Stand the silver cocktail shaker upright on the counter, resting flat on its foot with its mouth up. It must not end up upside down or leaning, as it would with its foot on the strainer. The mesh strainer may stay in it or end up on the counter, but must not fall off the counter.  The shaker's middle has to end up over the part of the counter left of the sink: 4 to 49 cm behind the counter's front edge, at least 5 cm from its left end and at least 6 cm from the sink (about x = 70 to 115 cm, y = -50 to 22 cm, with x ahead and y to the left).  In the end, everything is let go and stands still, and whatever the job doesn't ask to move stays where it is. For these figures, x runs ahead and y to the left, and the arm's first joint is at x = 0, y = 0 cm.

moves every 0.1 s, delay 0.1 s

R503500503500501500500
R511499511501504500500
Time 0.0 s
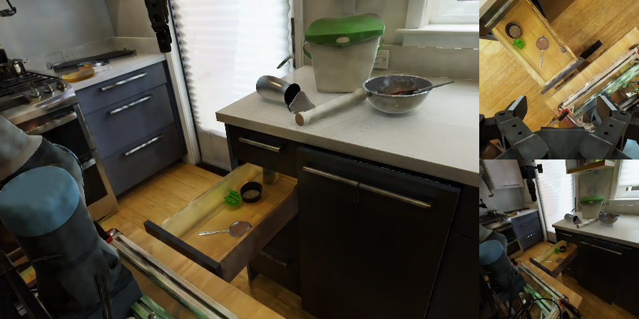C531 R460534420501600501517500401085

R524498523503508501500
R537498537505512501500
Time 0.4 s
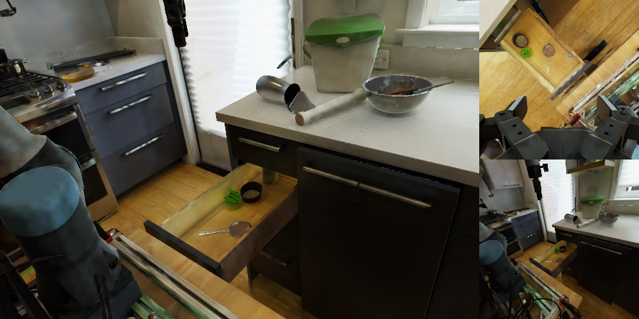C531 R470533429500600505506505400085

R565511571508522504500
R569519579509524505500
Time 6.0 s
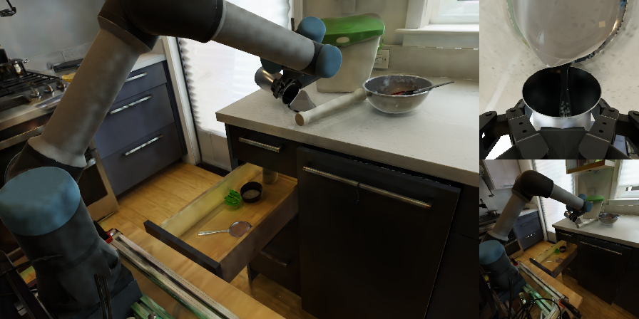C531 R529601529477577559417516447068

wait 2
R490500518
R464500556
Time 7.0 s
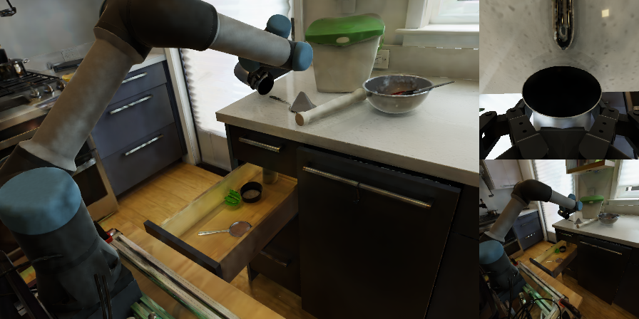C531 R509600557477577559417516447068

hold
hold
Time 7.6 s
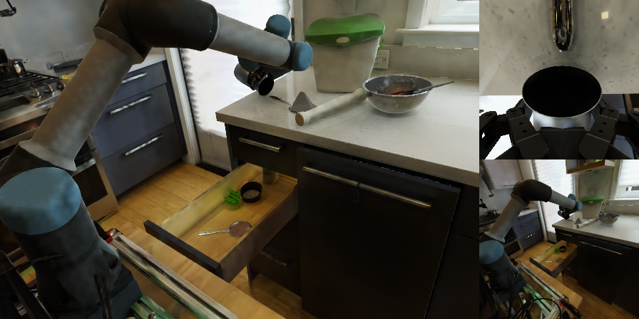C531 R509601556479579557418517446068

R493482487486497484490
R492480486485496484490
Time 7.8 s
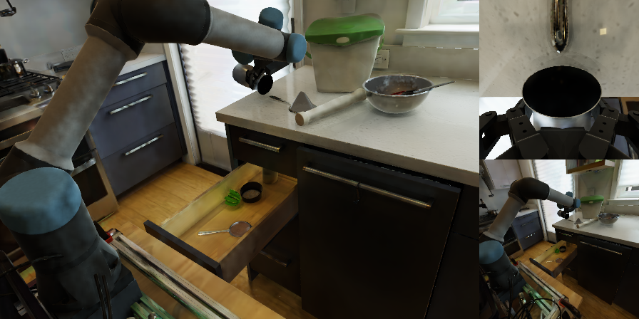C531 R508599553485585550420519443068

R492478487486496484490
R493479487486496484490
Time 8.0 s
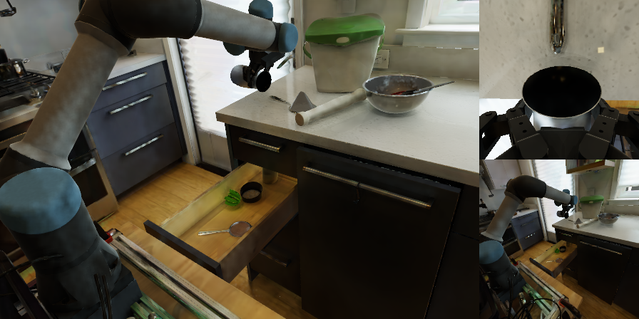C531 R507596551493591541424521439068

R493478488486496483490
R494479489486496483490
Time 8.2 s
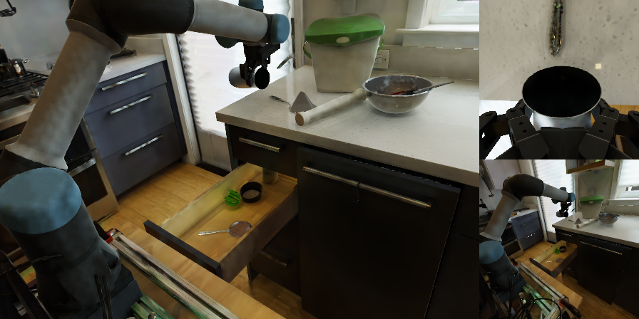C531 R506594548501595532427523435068

R494478489486496483490
R494479490486496483490
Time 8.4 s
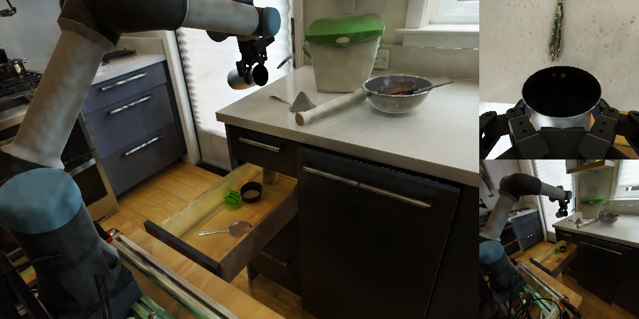C531 R505591546510597524432524431068

R494479490486496483490
R494480491486496484490
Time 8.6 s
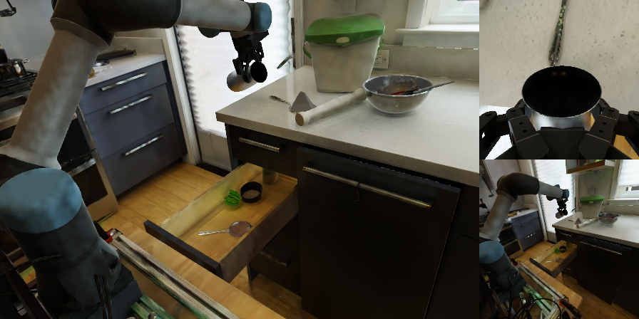C531 R504589544520597515436525427068

R495481491486496484490
R496482491486496484490
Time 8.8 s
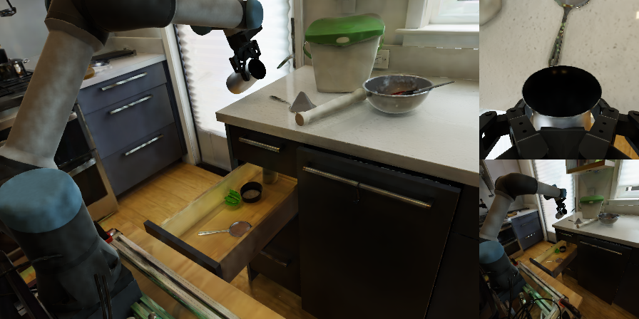C531 R503586542529595507440524424068

R496484492486496483490
R496486493486496483490
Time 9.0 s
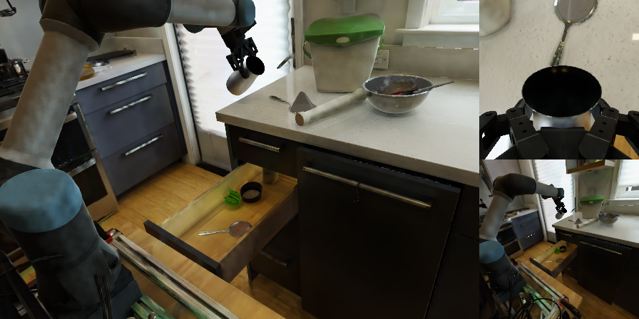C531 R502583541539592499444523420068

R496488494485496483490
R497491495485496484490
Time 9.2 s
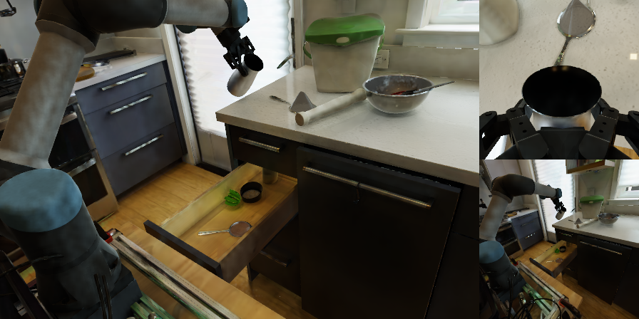C531 R502581539549587492449521417068

R498492495485496484490
R499494496485496484490
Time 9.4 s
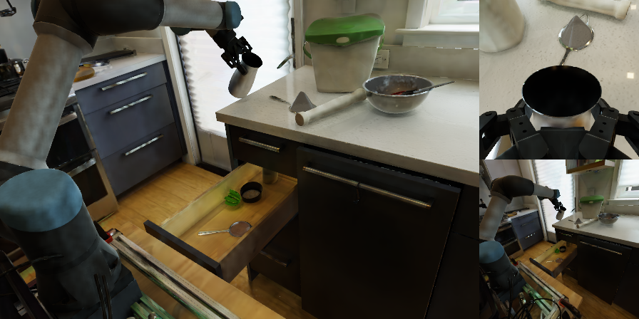C531 R502580538557581486453518414068

R499494497485496484490
R499497498485497484490
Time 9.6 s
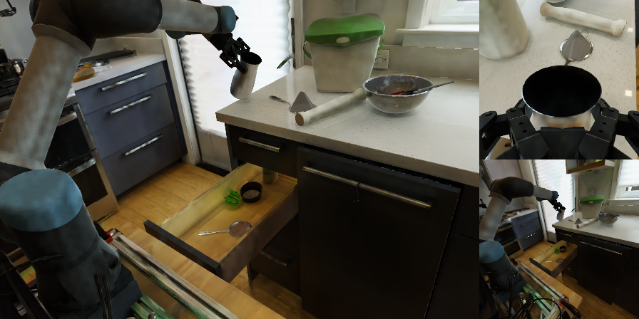C531 R502578537566573480457515411068

R499497499485497484490
R499498500485496484490
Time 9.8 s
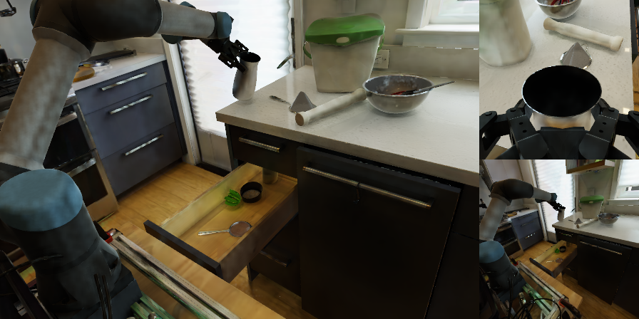C531 R502578537573564475460511409068

R500498500485496484490
R500499500487496486490
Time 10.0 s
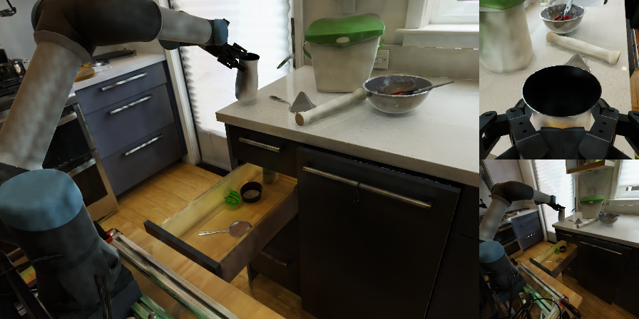C531 R502577537580553471463506407068

R500501500489497488490
R499503501494498494490
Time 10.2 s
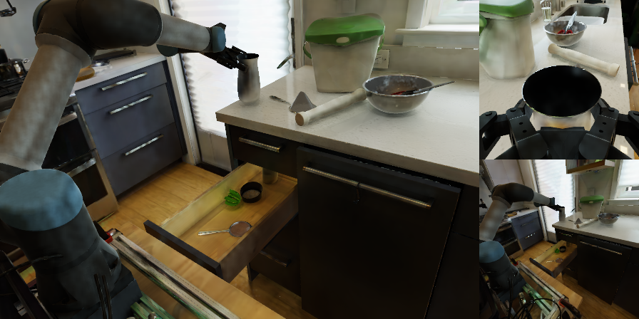C531 R502577537585544469465502406068

R499504501498500497490
R499504500
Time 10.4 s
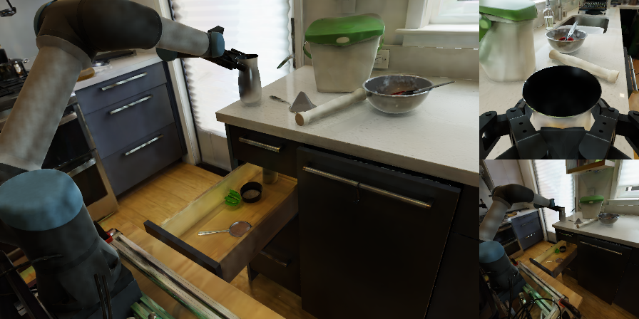C531 R502577537586539469466500406068

R499504500
R499503500
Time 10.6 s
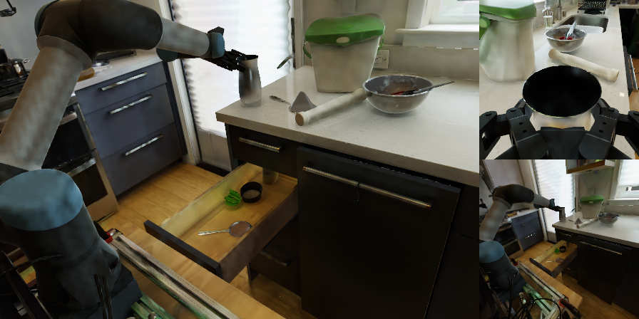C531 R502578537586539468466501406068

R499503501
R499502501
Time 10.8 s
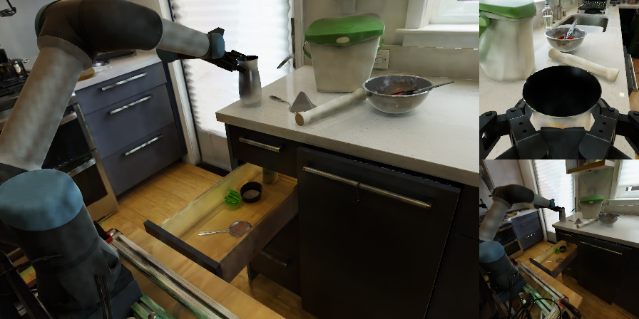C531 R502579537586539468466500406068

R499503501
R499503500
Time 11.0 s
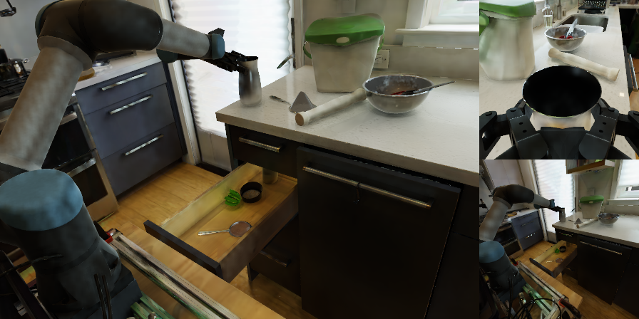C531 R502579537586539468465500406068

R499503500
R499503500
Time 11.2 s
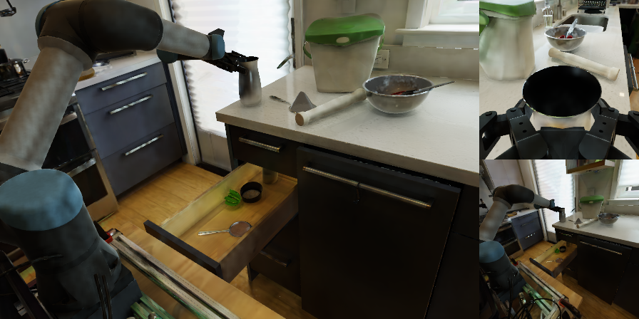C531 R502580537586539468465500406068

R499503501
R499503501
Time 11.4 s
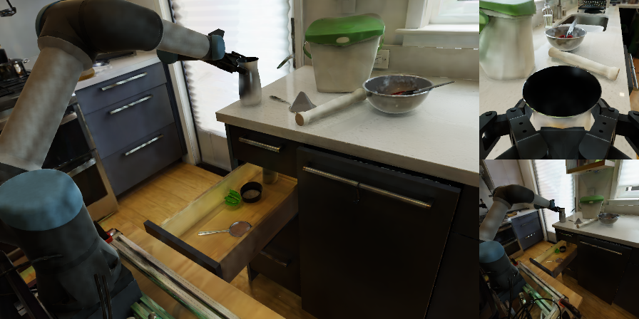C531 R502580537586539468465500406068

hold
hold
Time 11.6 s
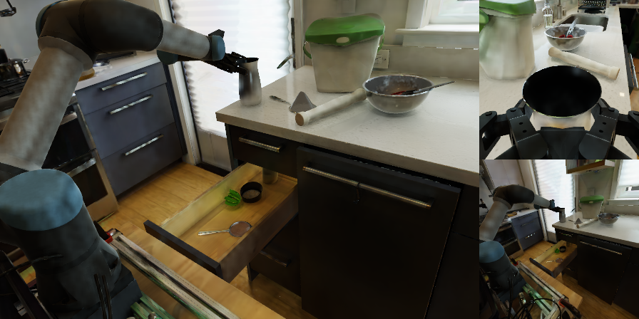C531 R502580537586539468466501406068

hold
R499501500500500500517
R500501500500500500517
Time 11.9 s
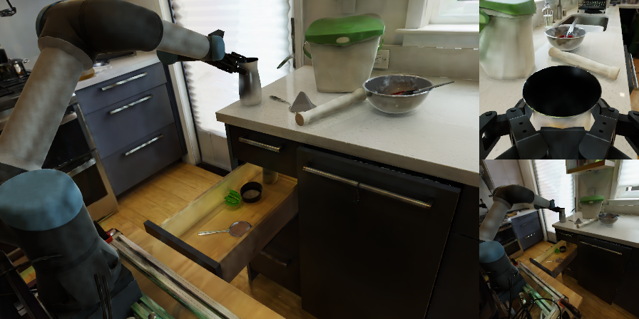C531 R502580537586539469466501406068

R500501500500500500517
R500501500499499500514
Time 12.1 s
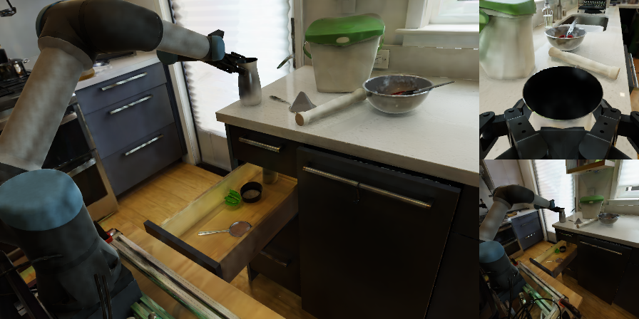C531 R502580537587539469466501406077

hold
hold
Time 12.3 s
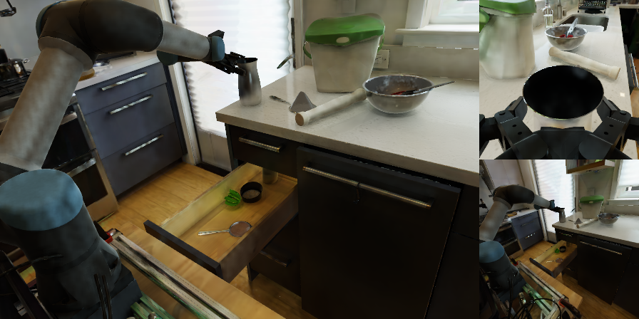C531 R502581537587539469466500406085

hold
hold
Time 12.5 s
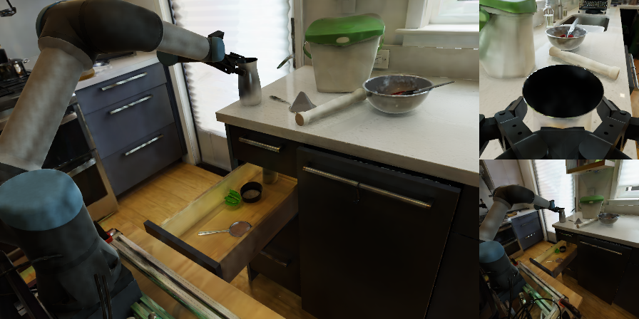C531 R501581537587539469466500406085

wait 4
R493493502
R486488505
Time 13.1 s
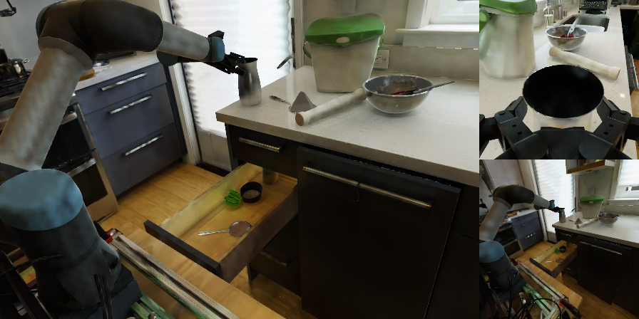C531 R501581537587539469466500406085

R472477510
R464470514
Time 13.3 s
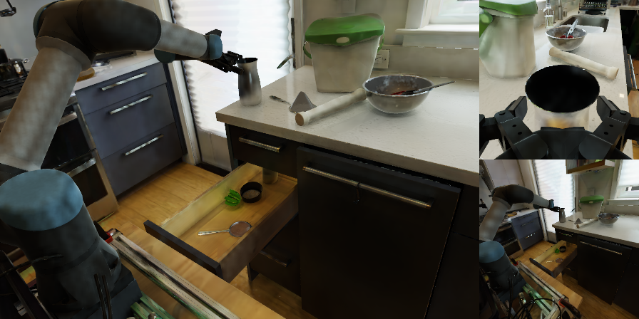C531 R498579538587539469466499406085

R462468515
R467471513
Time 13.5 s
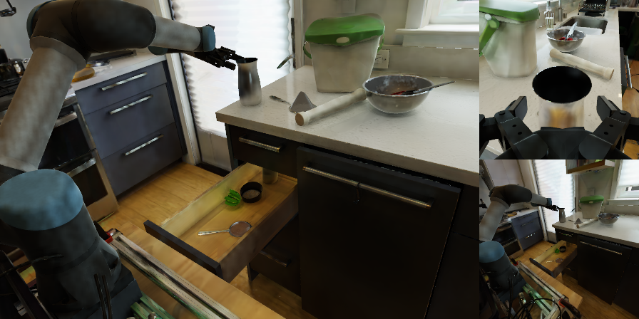C531 R492574540587539469466499406085

R481482507
R491492503
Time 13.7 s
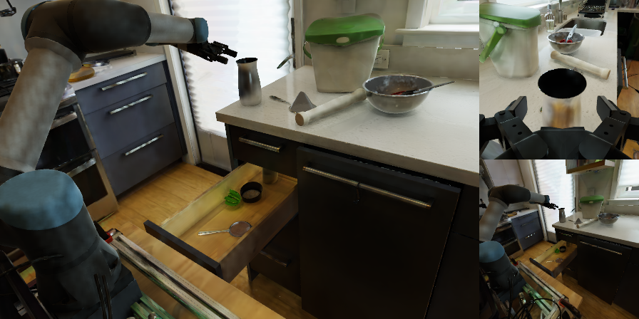C531 R486569542587539469466500406085

hold
hold
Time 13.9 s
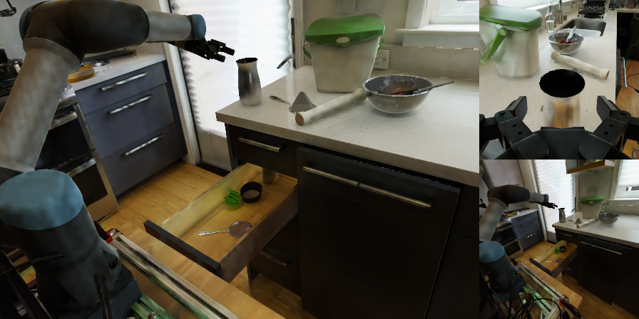C531 R485568543587539469466500406085

hold
hold
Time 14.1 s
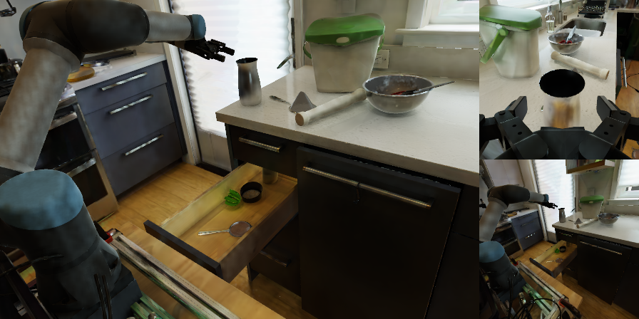C531 R485568543587539469466500406085

hold
hold
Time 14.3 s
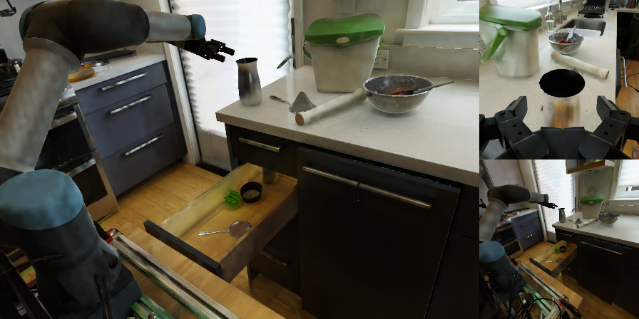C531 R485568543587539469466500406085

hold
hold
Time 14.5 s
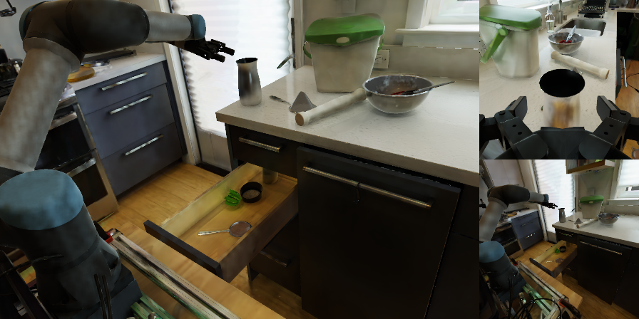C531 R485568543587539469466500406085

hold
hold
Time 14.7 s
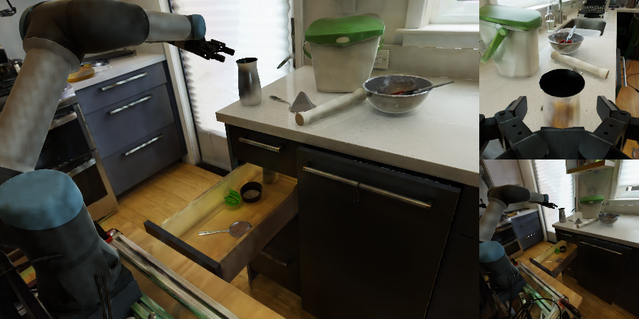C531 R485568543587539469466500406085

hold
hold
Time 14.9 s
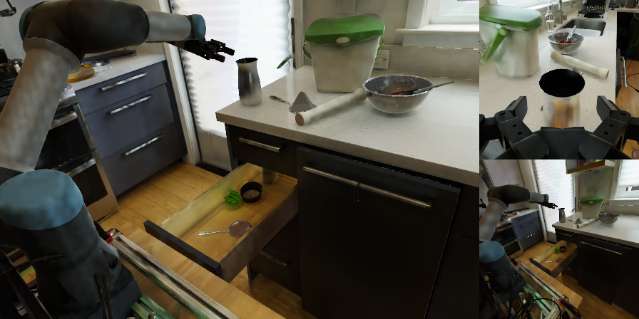C531 R485568543587539469466500406085

done
